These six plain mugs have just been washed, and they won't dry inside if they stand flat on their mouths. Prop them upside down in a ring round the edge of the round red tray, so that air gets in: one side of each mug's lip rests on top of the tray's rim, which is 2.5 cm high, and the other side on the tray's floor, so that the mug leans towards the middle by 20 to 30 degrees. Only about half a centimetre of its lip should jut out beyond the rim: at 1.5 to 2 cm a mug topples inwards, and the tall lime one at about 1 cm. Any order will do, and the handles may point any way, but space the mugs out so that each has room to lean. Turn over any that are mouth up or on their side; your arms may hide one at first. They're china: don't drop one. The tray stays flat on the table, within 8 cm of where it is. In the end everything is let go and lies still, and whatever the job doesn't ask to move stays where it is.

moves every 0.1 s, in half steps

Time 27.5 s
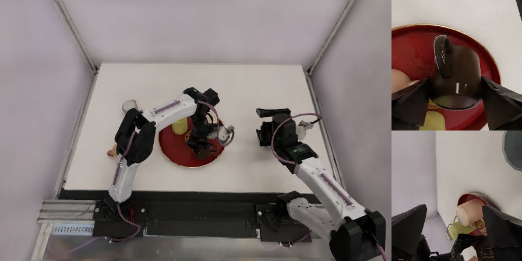C560 R562691374505552585512585448087 L505718357530589465449484415073

L514480480491502496490
L511484479491502496490
L510486481493500496490
L509492485493500496490
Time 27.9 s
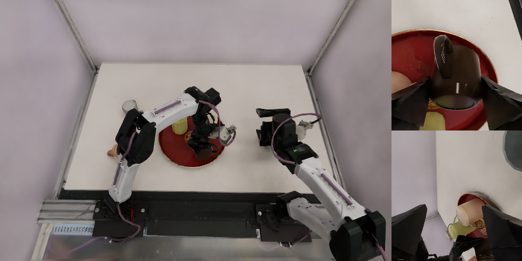C560 R562691374505552585512585448087 L506716356530588463448483416073

L504496491495498497490
L501498496
hold
hold
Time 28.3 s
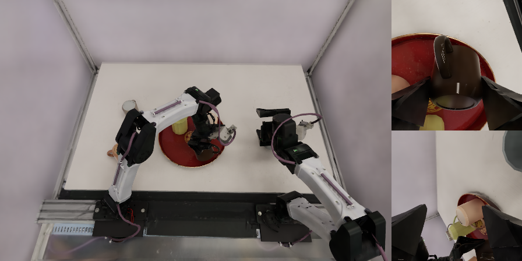C560 R562691374505552585512585448087 L507716355531587462448482417073

hold
hold
L503500497505500505490
L509500494508502508490
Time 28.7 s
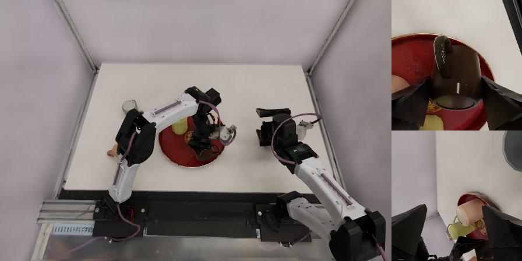C560 R562691374505552585512585448087 L507716354531587461448481416073

L512500491511504510490
L515500492514504513490
L513500501518502512490
L504500509523502519490
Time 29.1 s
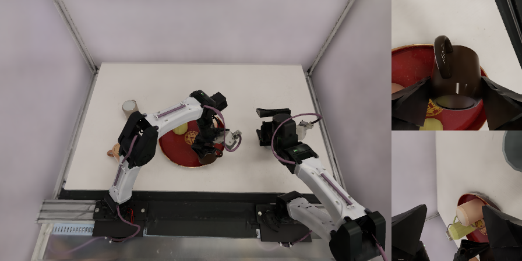C560 R562691374505552585512585448087 L510715351528588462447481417073

L496504509527504526490
L495502514524504523490
L493504514519502518490
L488508518512498514490
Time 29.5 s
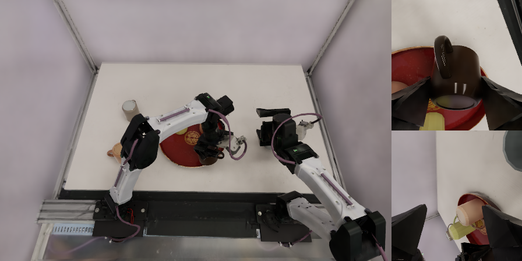C560 R562691374505552585512585448087 L511714349521593469446484417073

L486510520509498512490
L488508519509498510490
L490508519509498510490
L492506518508500506490
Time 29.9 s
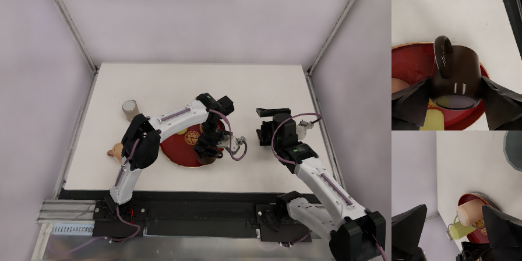C560 R562691374505552586512585448087 L510715351518594471447484417073

L495502514505500505490
L498500507
hold
hold
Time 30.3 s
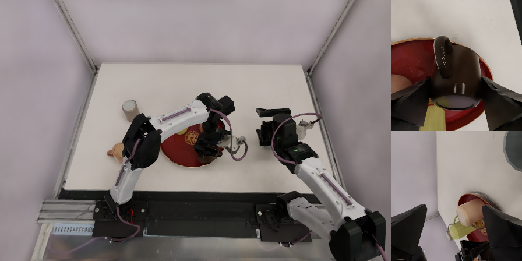C560 R562691374505552586512585448087 L509715352516595473447485416073

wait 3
L498510500498500499490
L498518500495498497490
L498524500495498497490
L495528497493498498490
L495532497493498498490
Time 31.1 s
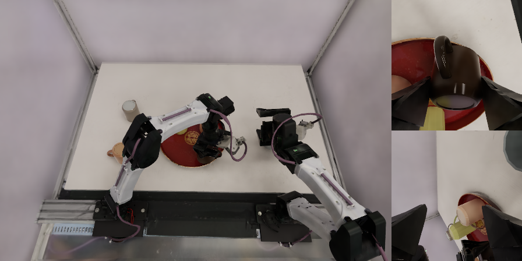C560 R562691374505552586512585448087 L509717352515595472448484416073

L497532497493498498490
L499530496493498498490
L502524493495500497490
L504518493498502499490
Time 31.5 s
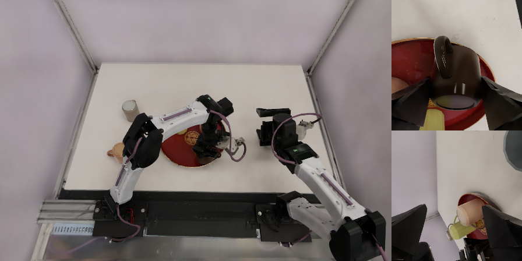C560 R562691374505552586512585448087 L509719352515595472448484416073

L504514491
L502514491
L500514494
L499514496
L499514494
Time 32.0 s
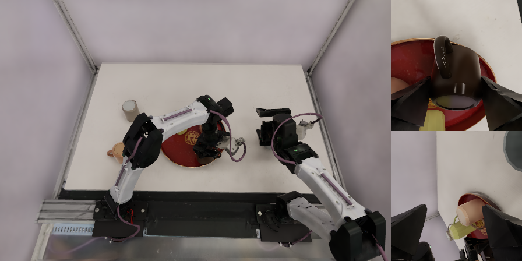C560 R562691374505552586512585448087 L509719352516595473448484416073

L499512494
L500508494
L503502495
L503500497
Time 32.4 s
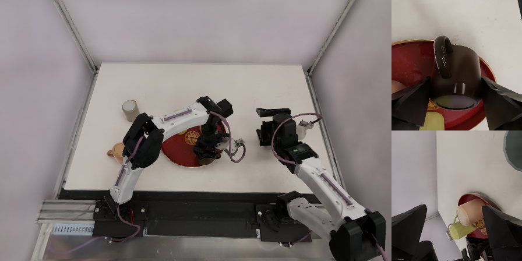C560 R562691374505552586512585448087 L508721352515595472448484416073

hold
hold
hold
hold
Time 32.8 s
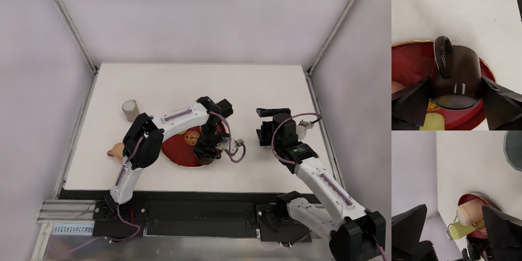C560 R562691374505552586512585448087 L509721352516595472448484416073

L500500498498500500514
L500500498500500500514
L500500498498500500513
hold
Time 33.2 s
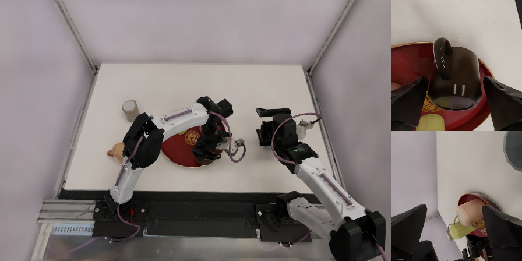C560 R562691374505552586512585448087 L509721351516594471448483416086

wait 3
L500482508502500500500
L501464512
L502452514
L500448516
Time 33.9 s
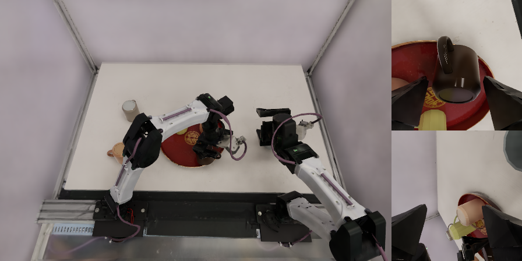C560 R562691374505552586512585448087 L510716352518594472447485417086

L491454515502498501500
L485460514501496504500
L479446524507486502500
L475430533510476499500
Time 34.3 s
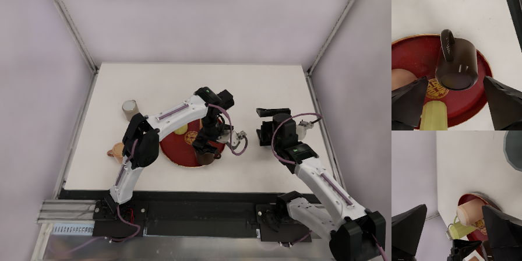C560 R562691374505552586512585448087 L510710353518594472447485416086

L478426551516464496500
L481420565520454491500
L486424574524446488500
L491428577525442485500
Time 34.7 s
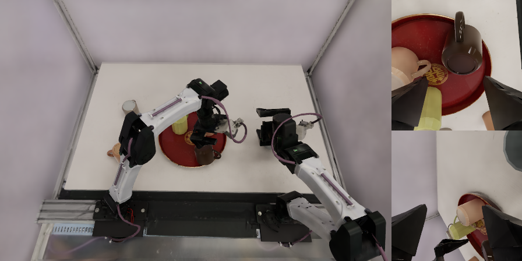C560 R562691374505552586512585448087 L506705360523595478464488407086

L501444584525442485500
L510458588525440483500
L512476590521440486500
L512488590519440487500
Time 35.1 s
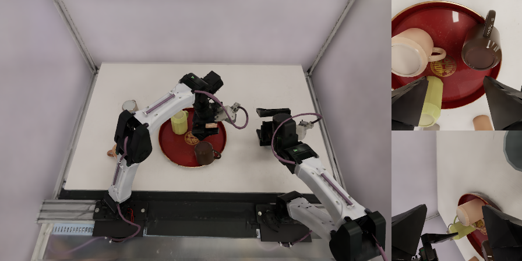C560 R562691374505552586512585448087 L506703368530595490488494401086

L509494586519440485500
L511500584517440485500
L508502564514454488500
L509492562515456486500
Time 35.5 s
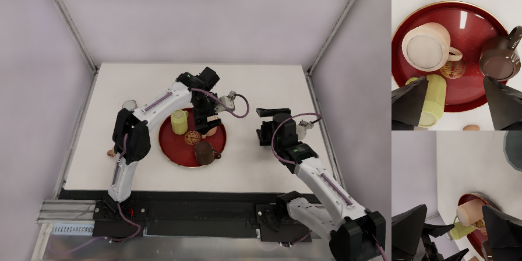C560 R562691374505552586512585448087 L507704376535594501511497401086

L511488559516460483500
L508488558517460485500
L507478552517468487500
L508474549517470485500
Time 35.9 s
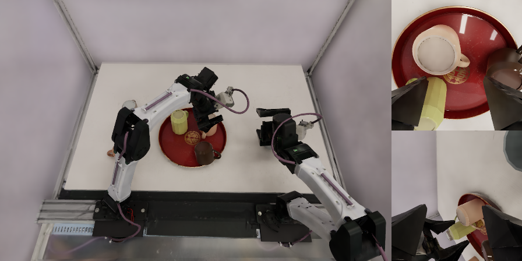C560 R562691374505552586512585448087 L508707380538592506524497403086

L509476543515474486500
L506480542513472486500
L505480542513472486500
L507480544513472486500
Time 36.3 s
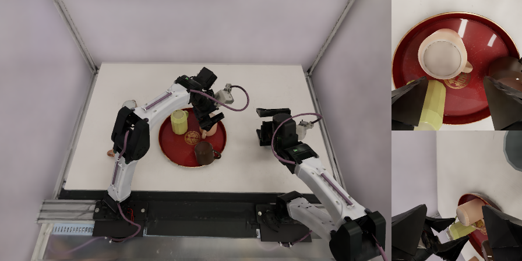C560 R562691374505552586512585448087 L509709382540591510532496405086

L506478540514476488500
L505474536514482490500
L503474530515486492500
L501474527513488493500
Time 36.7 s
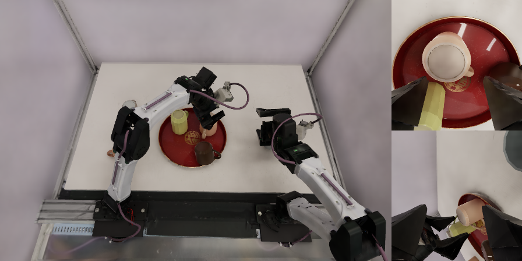C560 R562691374505552586512585448087 L509709383541590512536496407086

L499476527513490495500
L498474525513490495500
L500474523513492495500
L500476516511494495500
